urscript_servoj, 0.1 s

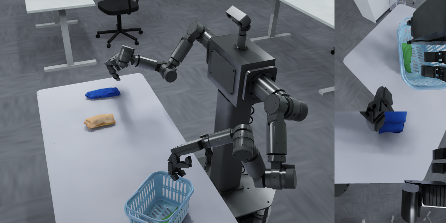R joints -53 93 -88 78 100 101 42, 435 -663 138, -20 10 -97, 52 85 -2, 118, tips -61 -31 152, -101 -166 146, -75 -185 143, -6 -90 64. L joints -116 -47 -121 115 -85 -104 -137, 420 434 256, -23 41 -88, 90 -26 -36, 81, tips -59 68 138, -75 157 130, -55 188 129, -11 105 32. Torso joints 0. Base. Camera 895 1405 1276, -29 -77 -56, -94 35 0
servoj([-0.9211, 1.6261, -1.5426, 1.3530, 1.7437, 1.7682, 0.7254]) # right
rq_move(12) # right
set_thumb([-0.061, -0.031, 0.152]) # right
set_index([-0.101, -0.166, 0.146]) # right
set_middle([-0.075, -0.185, 0.143]) # right
set_ring([-0.006, -0.090, 0.064]) # right
servoj([-2.0196, -0.8162, -2.1032, 2.0028, -1.4793, -1.8194, -2.3847]) # left
rq_move(95) # left
set_thumb([-0.059, 0.068, 0.138]) # left
set_index([-0.075, 0.157, 0.130]) # left
set_middle([-0.055, 0.188, 0.129]) # left
set_ring([-0.011, 0.105, 0.032]) # left
set_torso([0.000])
set_base([0.000, 0.000, 0.0000])

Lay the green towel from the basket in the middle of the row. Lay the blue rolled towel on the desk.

rq_move(10) # right
set_thumb([-0.060, -0.031, 0.152]) # right
set_index([-0.101, -0.167, 0.146]) # right
rq_move(91) # left
set_thumb([-0.059, 0.069, 0.138]) # left
set_base([0.010, 0.001, -0.0011])
